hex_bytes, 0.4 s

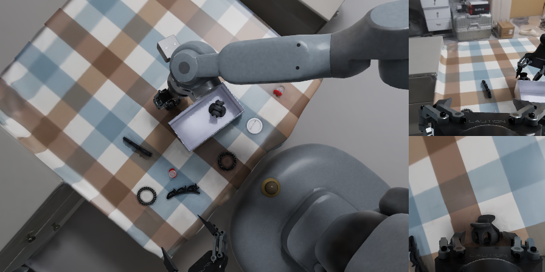R -95 924 152, -25 97 -7, 84 25 48, 64. L -54 731 -160, -57 55 61, 75 2 67, 101. Camera 952, 0 100 6, 100 0 0

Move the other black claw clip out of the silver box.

7F67F97498008008005B0800800800800800800000
